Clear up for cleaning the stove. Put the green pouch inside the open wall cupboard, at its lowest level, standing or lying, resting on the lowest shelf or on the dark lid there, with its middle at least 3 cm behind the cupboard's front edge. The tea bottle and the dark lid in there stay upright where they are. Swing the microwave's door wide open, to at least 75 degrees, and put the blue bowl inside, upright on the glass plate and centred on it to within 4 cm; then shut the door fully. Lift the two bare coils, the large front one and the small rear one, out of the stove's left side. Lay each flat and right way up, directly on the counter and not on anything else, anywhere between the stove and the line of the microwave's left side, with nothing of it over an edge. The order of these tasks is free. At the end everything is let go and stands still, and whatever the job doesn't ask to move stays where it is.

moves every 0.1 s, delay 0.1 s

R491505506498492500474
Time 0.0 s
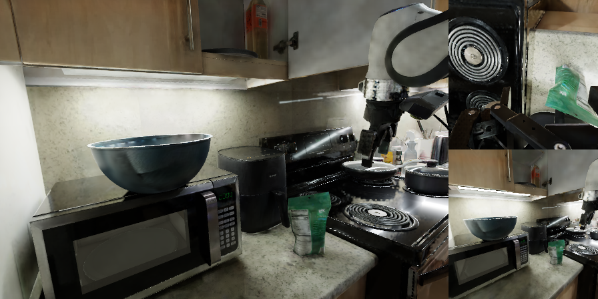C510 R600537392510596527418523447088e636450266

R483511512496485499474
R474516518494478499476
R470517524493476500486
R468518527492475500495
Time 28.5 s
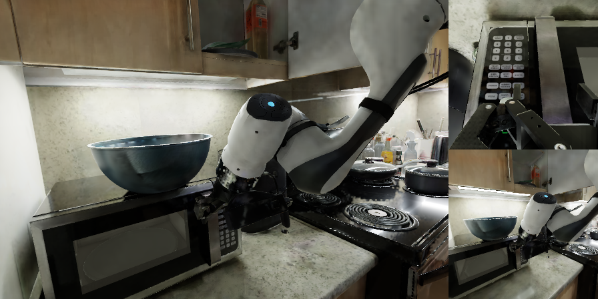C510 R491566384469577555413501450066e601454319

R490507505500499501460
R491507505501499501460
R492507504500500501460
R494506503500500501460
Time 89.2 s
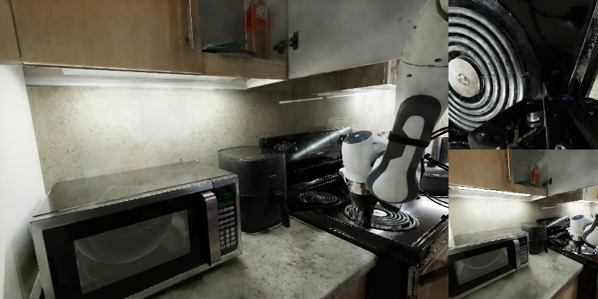C510 R618600422530592527431540440000e605458328

hold
hold
hold
hold
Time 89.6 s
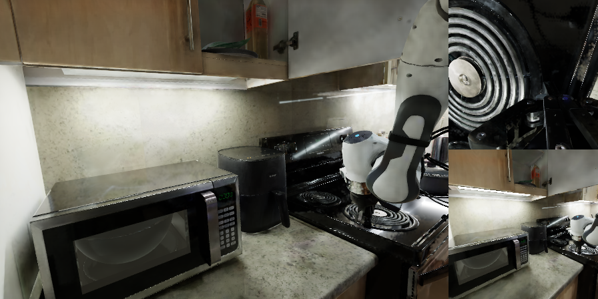C510 R619600422531591527431541440000e605458328

hold
R502500503
R503499505
R504498507
R505498510
R507498511
R508499512
R509501512
R509502512
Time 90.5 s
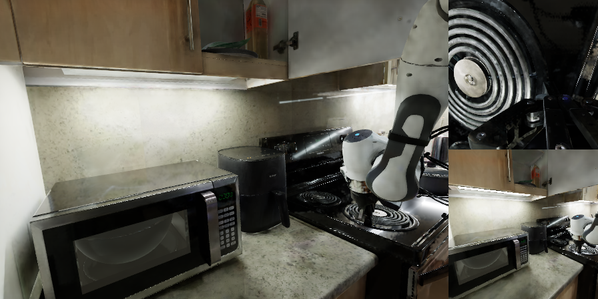C510 R621599424531591527431541441000e605458329

R506503510
R503503509
R501503507
R500503507
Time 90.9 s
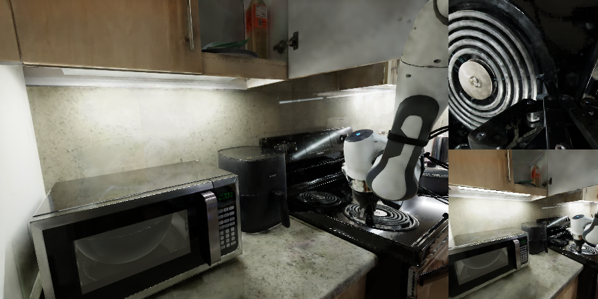C510 R622599425531591527431541441000e605459329

R500503507
R500503507
R501502506
R501502504
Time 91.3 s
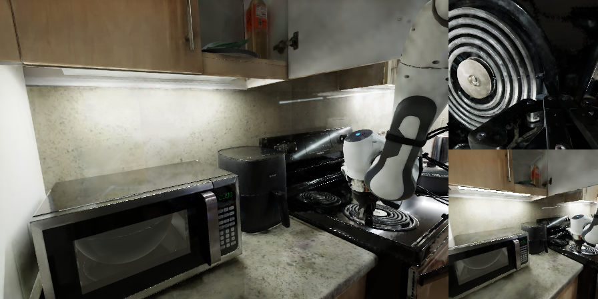C510 R622599426531591527431541440000e605459330

R501501503
R502500502
R502500502
R502500502
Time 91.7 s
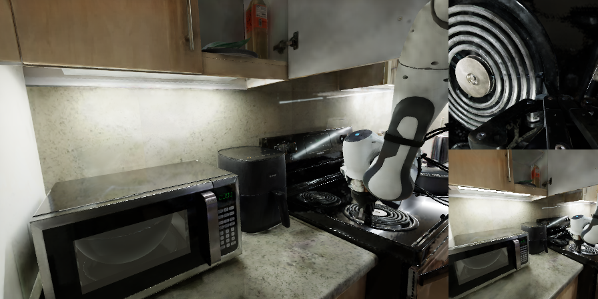C510 R622599426531591526431540440000e605459330

R510500503502501496500
R518499505504501493500
R527496509507502487500
R535493512511504483500
R535483513513504482500
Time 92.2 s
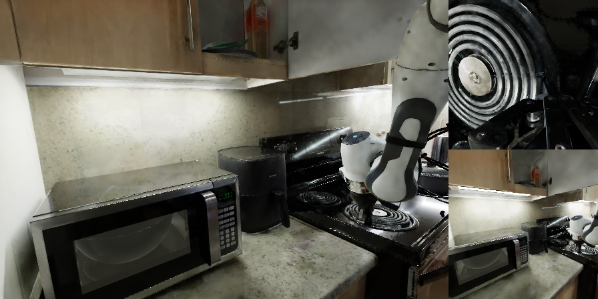C510 R622599426536588530435547441000e601460329

R535472514514504481500
R533462514514503483500
R532453514514503484500
R533448514512503486500
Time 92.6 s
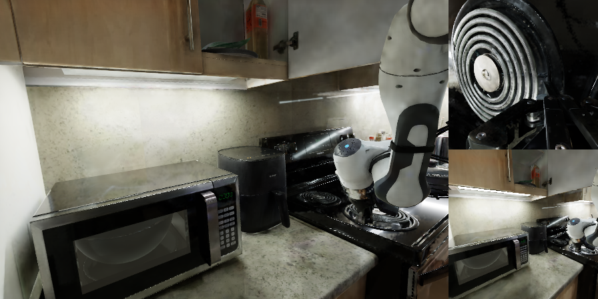C510 R623595426547579539442561446000e592461325

R534445515511504488500
R536445515510504489500
R538445514509504490500
R540446515508504492500
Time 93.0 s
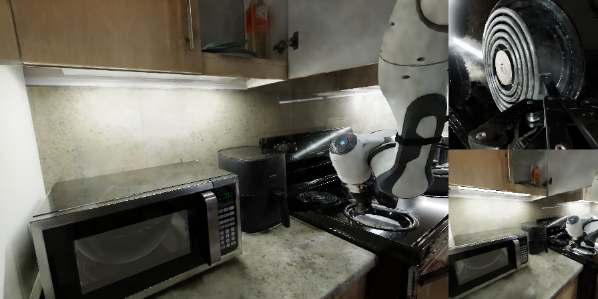C510 R624584429553572545448569450000e590459319

R540448515507504493500
R537460512505504495500
R533473508504504496500
R529484503502503496500
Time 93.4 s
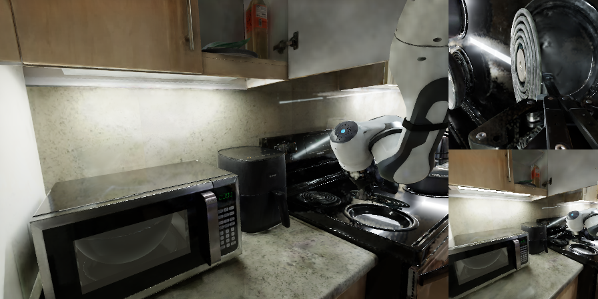C510 R627573433556568548449573455000e594456315

R526490500501502496500
R525493499501502496540
R525494498501502496540
R525494498501502496540
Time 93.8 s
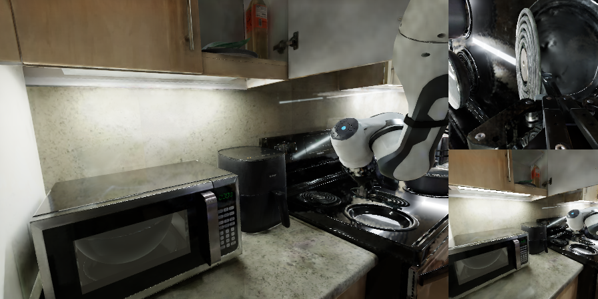C510 R627572433556568548449574455011e596455315

R527494498501502496533
R527495498501503497524
R526496497500503497515
R523498496500502498506
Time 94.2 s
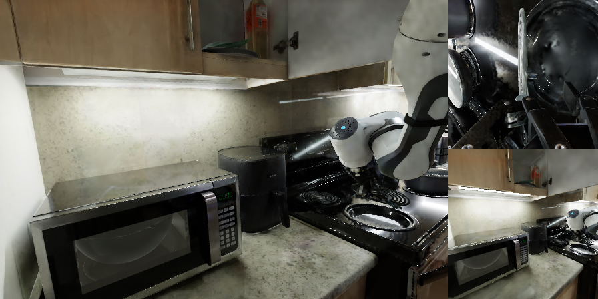C510 R629571434557567548450575456045e596455315

R520500495
R519501494
R519502494
R519502494
R519502494
R519502494
R519502494
R523495500501501497500
R527488507503500496500
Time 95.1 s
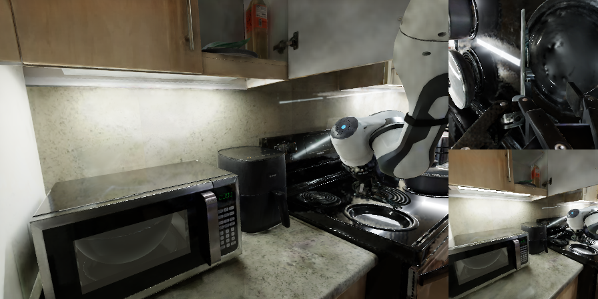C510 R629570434557566549451575456044e596455315

R533482512503500495500
R537481514503501496500
R538483514501501497500
R537486514
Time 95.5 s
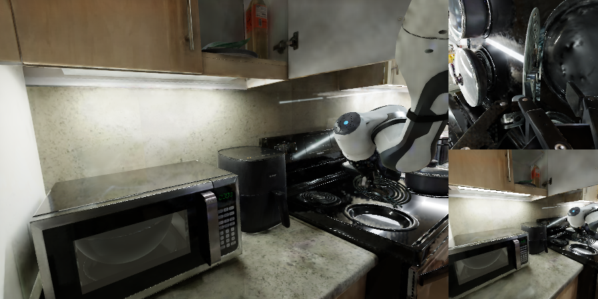C510 R636563440560562551453578459044e597455316

R534491513
R527497511
R519502508
R513503507499499503500
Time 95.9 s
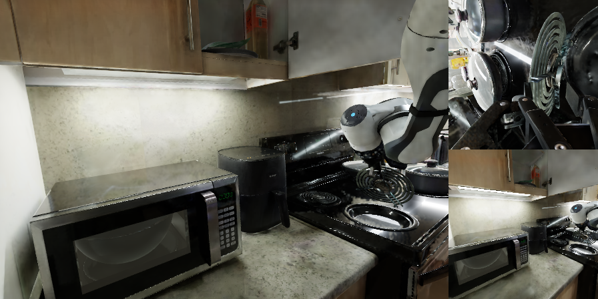C510 R645557446561560551455580460044e599455318

R509502506499499503500
R503499505500499503500
R498495504500498503500
R493496503501498503500
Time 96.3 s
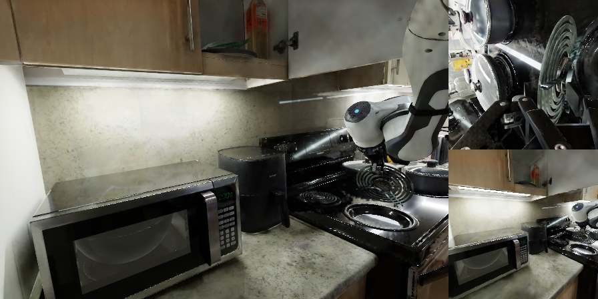C510 R649555448562561550455580460044e599456320

R492498502501498503500
R493499500500498503500
R493500499500498503500
R493501499500498503500
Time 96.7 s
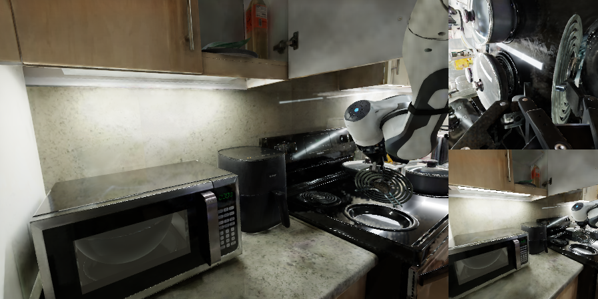C510 R649555449562560551455580459044e599456320

R493501499500498503500
R493501499500499503500
R495501498
R496500498
